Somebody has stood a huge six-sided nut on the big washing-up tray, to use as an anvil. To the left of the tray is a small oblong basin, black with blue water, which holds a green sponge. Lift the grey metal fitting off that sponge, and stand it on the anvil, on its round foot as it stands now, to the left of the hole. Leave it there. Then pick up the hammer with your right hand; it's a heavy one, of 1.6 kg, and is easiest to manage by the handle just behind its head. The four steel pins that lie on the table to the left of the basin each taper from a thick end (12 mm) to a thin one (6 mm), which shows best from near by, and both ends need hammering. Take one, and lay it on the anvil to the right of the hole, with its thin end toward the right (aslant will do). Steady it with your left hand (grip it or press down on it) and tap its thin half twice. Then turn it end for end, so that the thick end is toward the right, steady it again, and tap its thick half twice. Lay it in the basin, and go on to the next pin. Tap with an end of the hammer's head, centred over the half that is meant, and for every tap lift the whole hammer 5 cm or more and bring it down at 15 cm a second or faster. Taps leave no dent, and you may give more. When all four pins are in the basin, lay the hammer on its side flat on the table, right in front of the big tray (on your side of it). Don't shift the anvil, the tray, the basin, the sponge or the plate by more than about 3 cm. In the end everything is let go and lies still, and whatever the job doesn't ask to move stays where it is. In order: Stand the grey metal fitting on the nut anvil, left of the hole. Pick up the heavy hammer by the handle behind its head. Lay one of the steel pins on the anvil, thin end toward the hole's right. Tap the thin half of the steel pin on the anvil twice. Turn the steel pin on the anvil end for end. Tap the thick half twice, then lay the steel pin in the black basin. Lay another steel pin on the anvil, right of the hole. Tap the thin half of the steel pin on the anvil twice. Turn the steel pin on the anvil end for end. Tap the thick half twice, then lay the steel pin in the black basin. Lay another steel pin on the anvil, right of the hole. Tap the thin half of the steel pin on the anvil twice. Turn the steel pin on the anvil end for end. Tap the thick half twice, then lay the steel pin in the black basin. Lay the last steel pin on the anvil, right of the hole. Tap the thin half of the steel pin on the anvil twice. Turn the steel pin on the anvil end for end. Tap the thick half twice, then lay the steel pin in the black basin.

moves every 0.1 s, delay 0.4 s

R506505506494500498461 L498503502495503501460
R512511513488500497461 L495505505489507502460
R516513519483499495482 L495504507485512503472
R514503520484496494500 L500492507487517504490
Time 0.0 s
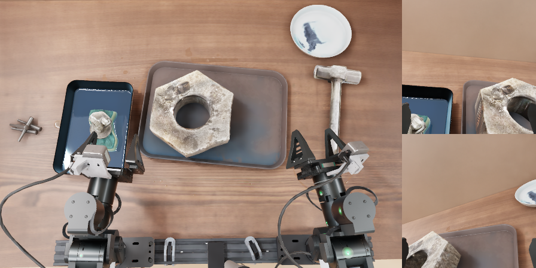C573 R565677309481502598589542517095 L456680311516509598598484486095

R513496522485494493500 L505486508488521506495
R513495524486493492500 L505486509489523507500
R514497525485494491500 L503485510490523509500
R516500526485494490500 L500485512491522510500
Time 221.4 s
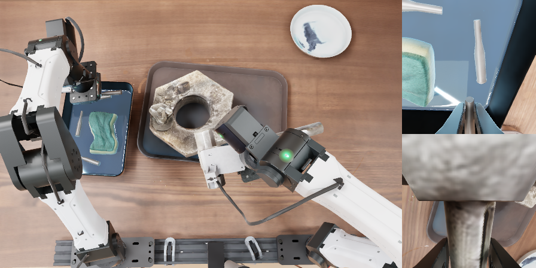C573 R526683300490594533476466591031 L434715346513599511490490599008

R492540466482513490490 L494521496494497499492
R495543467482512489490 L493506500498497500492
R497544469484510489490 L492493504502497501492
R503536475487508490490 L491484507504497502492
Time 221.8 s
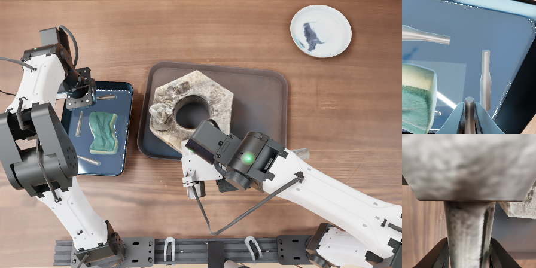C573 R518690293495598522487478597031 L430722345513599509486493599008

R509535478489506490490 L491483507505497502492
R515536480490504489490 L491484507505497502492
R518539480490503488490 L492484507505497502492
R523542478489502486490 L493484507504497502492
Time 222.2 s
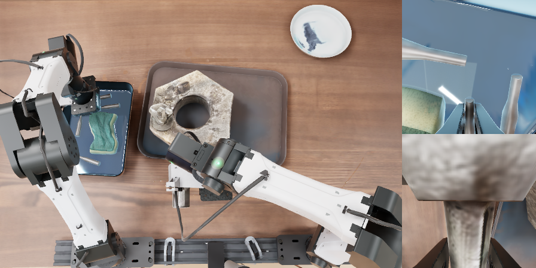C573 R511699287498599510497490599031 L431729342514599501486501599008

R528541475489501484490 L495484507504498502492
R531540475489500484490 L497486505504499501492
R531539476490499484490 L498489503503500501492
R531538477490499485490 L499493501
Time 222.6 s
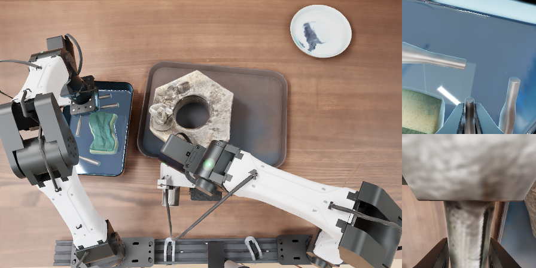C573 R506702287493599510502490600031 L430729342514599502484500599008

R531539477490499485490 L500497499
R532539477490499485490
R533538476490499484490
R533535476490499484490
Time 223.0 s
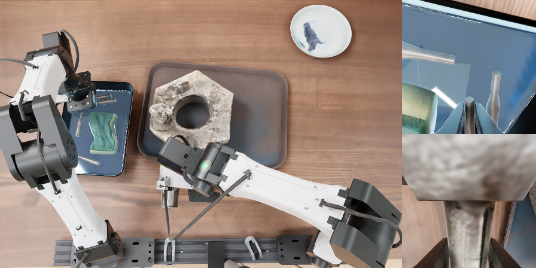C573 R505705286494599509503492600031 L428726344512599506483496598008

R533532477490499484490
R533530477490500485490
R532530477490500485490
R532530477490500485490
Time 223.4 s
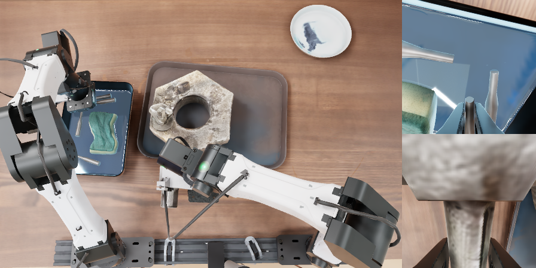C573 R505708287494599509502492600031 L428725344512599506483496598008

R532530477490499485490
R530527479491499486490
R524518484494499490490
R514508491497500495490
R505502497
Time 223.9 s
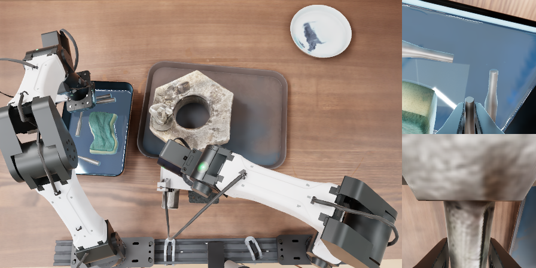C573 R505709286495600508503493600031 L428725344512599506483496598008

hold
hold
L501506499499500499492
L501511499497500499492
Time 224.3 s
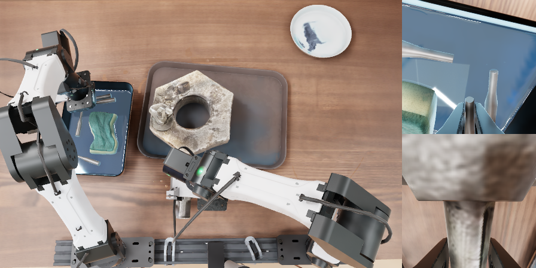C573 R513715281506600500502500600031 L428725344512599506483496598008

R501504500 L501516499496500499492
R501509500 L501520499495500498492
R501514500 L501521499495500498492
R501516500 L501520499495500498492
R502518499 L501517498496500499514
R502520499 L501515499497500499508
R503520499 L501513499497500499505
R503519499 L501512498496500499500
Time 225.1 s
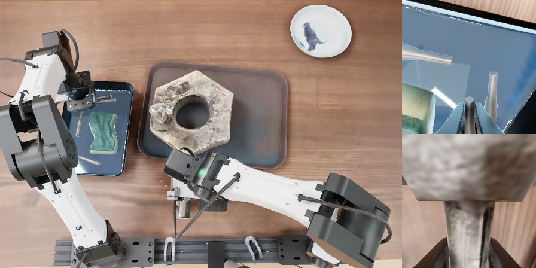C573 R512717281505600501502499600031 L428726345512599505483497598008

R502514499 L501499499500500500500
R502509499 L500487500503500500500
R502506499 L500474500506500501505
R501505500 L501465500509500502505
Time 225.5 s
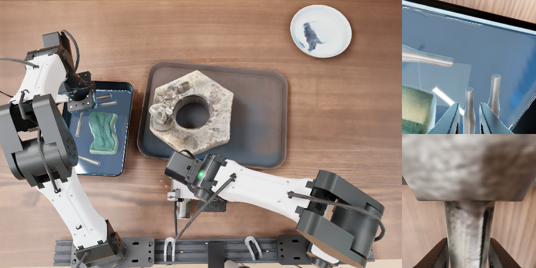C573 R512722281505600501502499600031 L428727344513599505483498599017

R502505500 L502464498509500502500
R502504499 L503474495506500501500
R502503499 L503486493
R501502500 L503492492501500499500
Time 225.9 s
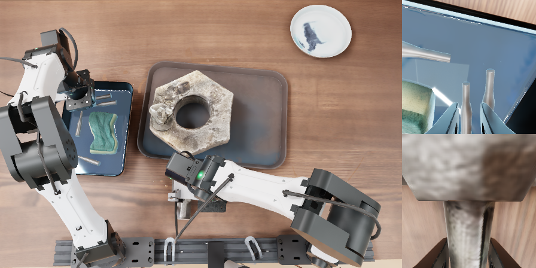C573 R513724281506600501502499600031 L428723345512599508483494598019

L503493493
L503491494502500499500
L503492495
L504493494501500499500
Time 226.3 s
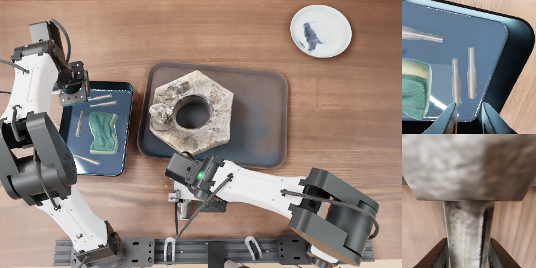C573 R513725281506600500502500600031 L427712347509598517483484597021

L504494494501500499500
L504494494
L504497493
L504500494
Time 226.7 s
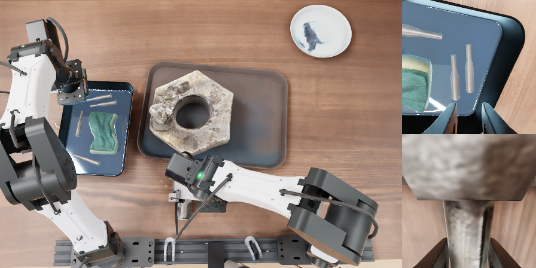C573 R513725281507600500502500600031 L427709347508598520483482597021

L504502494
L504502494
L504502495
L504502494
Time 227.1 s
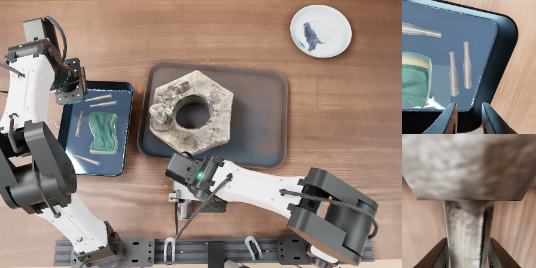C573 R513725281507600500502500600031 L427707347508597522483480596021

L504502495
L503501497
L502500499
hold
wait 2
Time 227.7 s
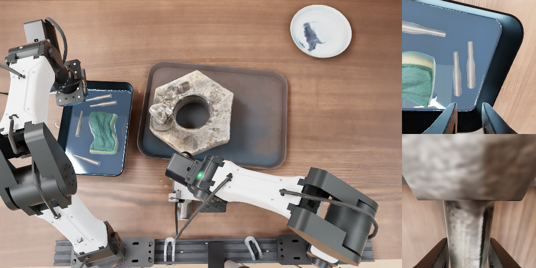C573 R513725281507600500502500600031 L428707345508597521483481597021

R500500500500500500530
R500500500500500500530
R500500500500500500524
R503503499
